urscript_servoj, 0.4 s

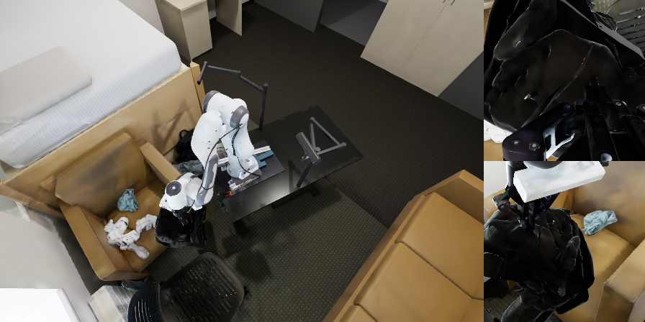R joints 14 -3 13 -145 1 152 21, 441 225 444, 14 6 -99, -8 100 5, 9. Camera 300 683 1691, -22 -45 -86, -90 44 0
servoj([0.2469, -0.0576, 0.2254, -2.5372, 0.0155, 2.6471, 0.3658])
rq_move(229)

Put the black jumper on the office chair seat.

servoj([0.3625, 0.0637, 0.3389, -2.4485, -0.0508, 2.6952, 0.4339])
rq_move(255)
